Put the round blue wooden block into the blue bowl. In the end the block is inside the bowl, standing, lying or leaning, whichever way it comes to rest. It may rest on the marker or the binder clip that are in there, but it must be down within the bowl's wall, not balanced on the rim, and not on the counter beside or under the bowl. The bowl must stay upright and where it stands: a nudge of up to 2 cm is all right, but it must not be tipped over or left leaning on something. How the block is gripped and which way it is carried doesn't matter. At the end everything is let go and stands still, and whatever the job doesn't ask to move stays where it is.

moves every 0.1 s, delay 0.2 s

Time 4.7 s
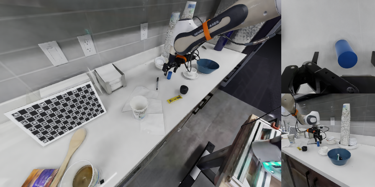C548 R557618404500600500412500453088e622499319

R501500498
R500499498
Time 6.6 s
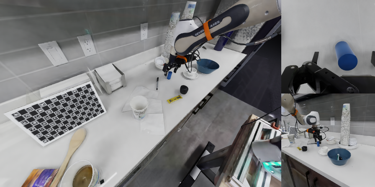C548 R557619403500600500412500453087e622499318

R500500501500499500460
R500500501500500500460
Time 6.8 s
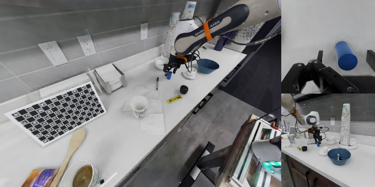C548 R557619403500600500412499453071e622499318

R500500501500500500460
R500500500500500500460
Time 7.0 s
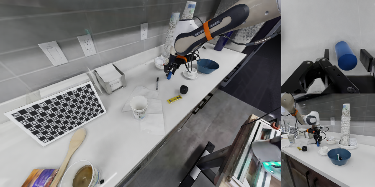C548 R557619403500600500412499453052e622499318

R499500500500500500463
R499500500500500500470
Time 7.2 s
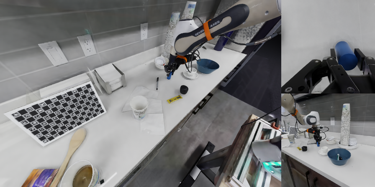C548 R558619403500600500412499453034e622499318

R499500500500500500470
R500500500500500500470
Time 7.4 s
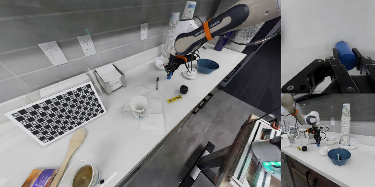C548 R558619403500600500412499453030e622499318

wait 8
R500490501
R500481501
R505460502
R510443502
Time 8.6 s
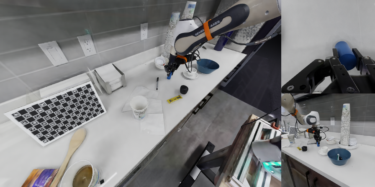C548 R557618404499600500412499453030e622498318

R526431506
R540426511
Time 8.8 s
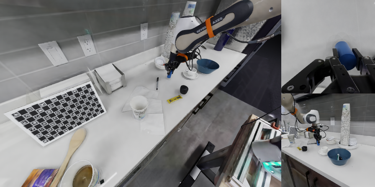C548 R557613404499600500412499453030e624497317

R559438516
R572451520
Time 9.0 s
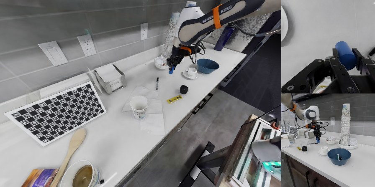C548 R560603405499600500412499453030e627493314

R581469521
R584482520
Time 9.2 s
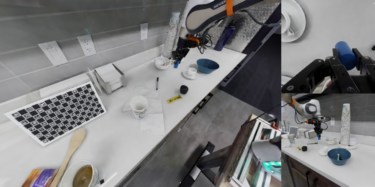C548 R568593408499600501412499453030e631489312

R585492518
R584497518
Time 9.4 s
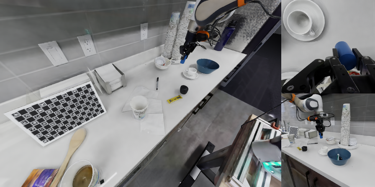C548 R581587413499600501412499453030e636487310

R583502518
R582505519
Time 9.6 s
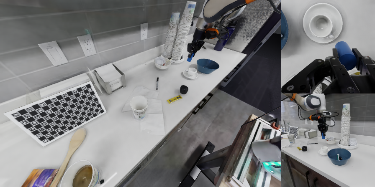C548 R591586416499600501412499453030e639486310

R580510519
R578514521
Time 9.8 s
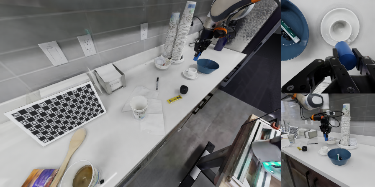C548 R607586420499600500412499453030e643485310

R568518520
R559521521
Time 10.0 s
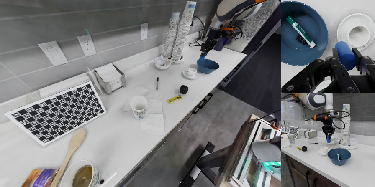C548 R620587422499600499412499453030e646485311

R543522519
R530521517
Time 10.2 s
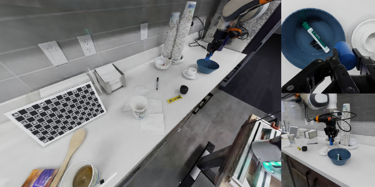C548 R631589425499600499412499453030e648485312

R516515514
R506509511
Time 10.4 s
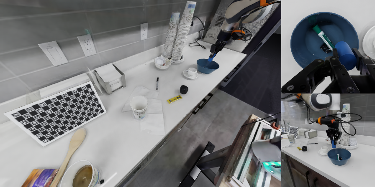C548 R638592426499600499412498453030e649486314

R501505510
R500503509
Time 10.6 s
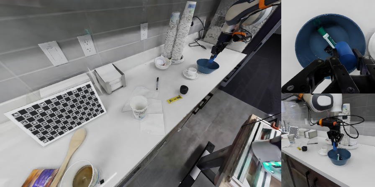C548 R641594427499600499412498453030e650487315

R500502509
R500502509
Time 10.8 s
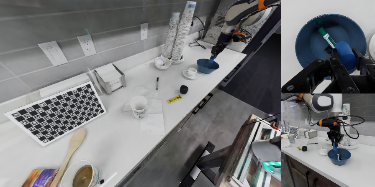C548 R641594427499600499412498453030e650487315

R500503508
R500503507
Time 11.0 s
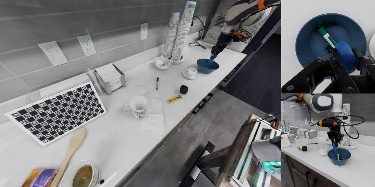C548 R641594427499600499412498453030e650487315

R500502505
R500501503
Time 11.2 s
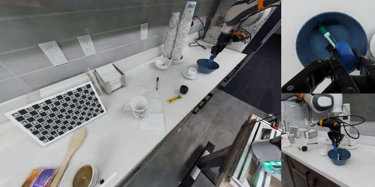C548 R641594428499600500412499453030e650487316

hold
hold
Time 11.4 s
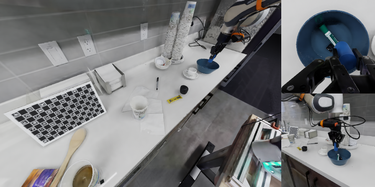C548 R641595429499600500412499453030e649488316

hold
hold
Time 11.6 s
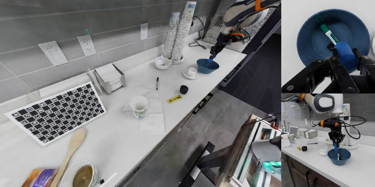C548 R641595429500600500412499453030e649488317

hold
hold
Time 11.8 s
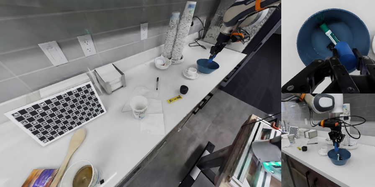C548 R641595430500600500412500453030e649488317

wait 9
R507500504
R514500510
R524510518
R530519526
R527534525
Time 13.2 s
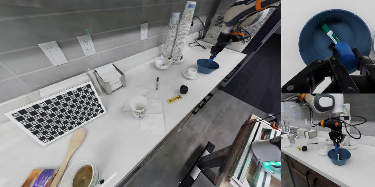C548 R643595430500600500412500453030e649488317

R520545523
R511548519
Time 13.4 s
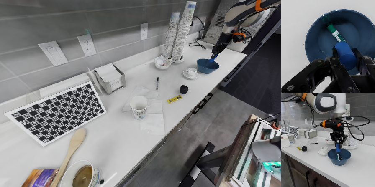C548 R647596432499600500411499454030e650490319

R504547516
R501539513
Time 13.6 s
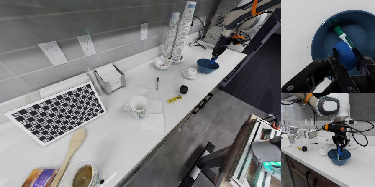C548 R650602434499600499411499454030e650492323

R500531512
R500523511
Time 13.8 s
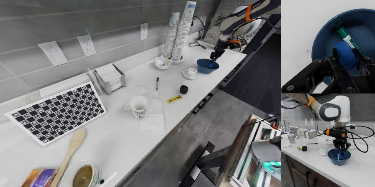C548 R651609434500600498411499454030e649495326

R499517510
R499511510
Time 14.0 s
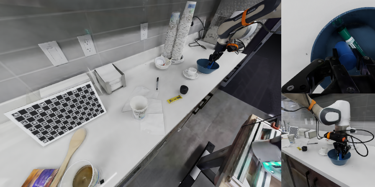C548 R651614435500600498411499454030e649497327

R499507509
R499505509
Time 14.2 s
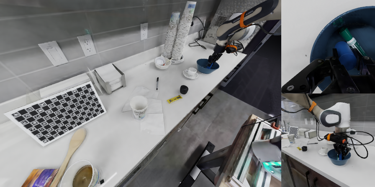C548 R651616435500600498411500454030e649497328

R499504509
R499504509
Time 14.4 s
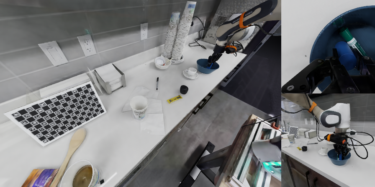C548 R651616435501600498411500454030e648498329

R499504509
R500504508
R501504506
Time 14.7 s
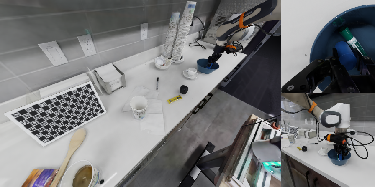C548 R651616436500600499411500453030e649498329

R501503504
hold
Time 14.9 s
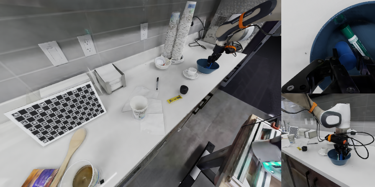C548 R651617437500600499412499453030e649498329

hold
hold
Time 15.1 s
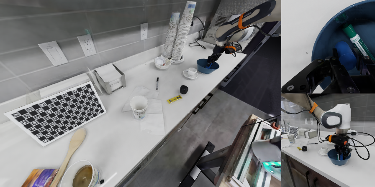C548 R651617437500600500412499453030e649499330

hold
hold
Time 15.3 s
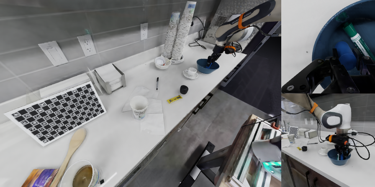C548 R651617438499600500412499453030e649499330

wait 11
R500499498500500499518
R500499498500500499518
R500499498500500499518
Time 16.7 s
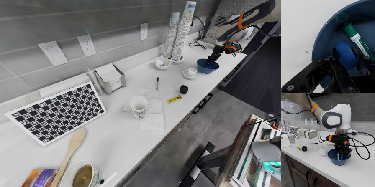C548 R651617438499600500412499453030e649499330

R500498498500500499511
R501489498
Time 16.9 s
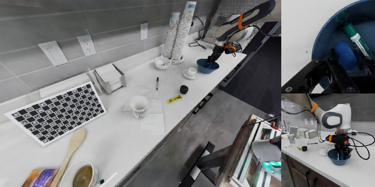C548 R651617438499600500412499453036e649499330

R501479499
R502458499
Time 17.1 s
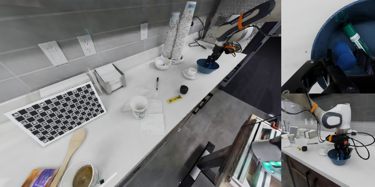C548 R650617438499600500412499452048e649499330

R502441498
R503431497
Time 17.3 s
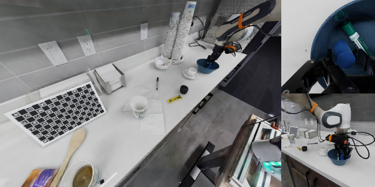C548 R650616438499600500412499452048e649498329

R504429497
R506441496
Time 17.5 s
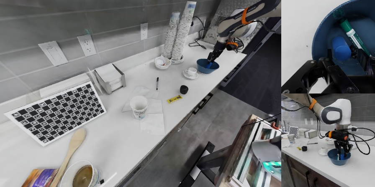C548 R649609438498600500412499452048e650496327

R507455496499501497500
R507474497499501497500
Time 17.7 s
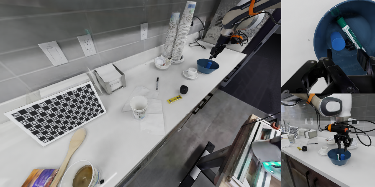C548 R649598438497600501412498452048e650493324

R507487498499501496500
R507495498498501496500
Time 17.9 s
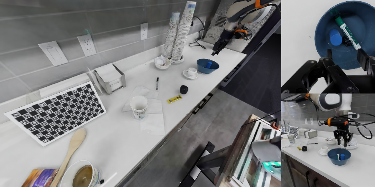C548 R649592438497600501413498452048e651491322

R507497499498501496500
R507497499499502496500
